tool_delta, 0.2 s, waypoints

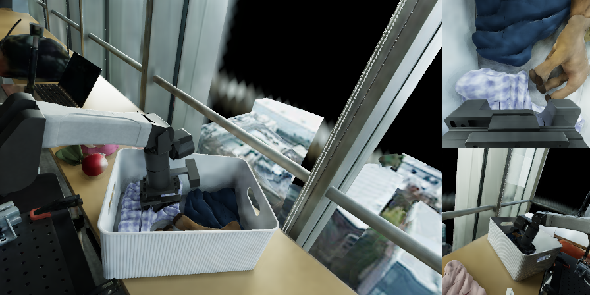R -91 502 477, 19 98 4, 26 -1 -96, 44. Camera 537, 12 48 87, 97 -23 0

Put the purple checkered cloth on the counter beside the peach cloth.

R533503382516525503456
